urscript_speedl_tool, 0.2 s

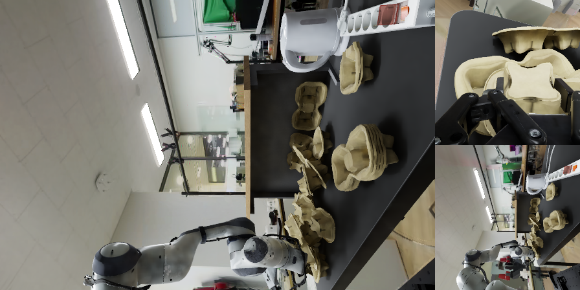R 1044 212 300, 79 55 28, 51 -33 -80, 60. Camera 298, 99 -11 -13, 11 99 0

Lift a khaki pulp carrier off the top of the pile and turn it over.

speedl(in_tool([0.018, 0.012, -0.013, 0.00, 0.00, 0.00]), a=5)
rq_move(195)
